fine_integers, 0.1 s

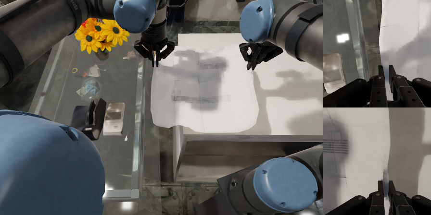R 355 -451 260, 0 0 -100, -40 -92 0, 9. L 485 -147 258, -1 0 -100, -40 -92 0, 9. Camera 19 -13 749, 49 -16 -85, -33 -94 -1
35503,-45064,25984,-30752,6375,25,886,48461,-14653,25770,-30734,6423,92,874

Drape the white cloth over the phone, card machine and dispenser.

36356,-39843,29371,-30773,6278,14,0,49052,-9263,29638,-30765,6267,-43,13
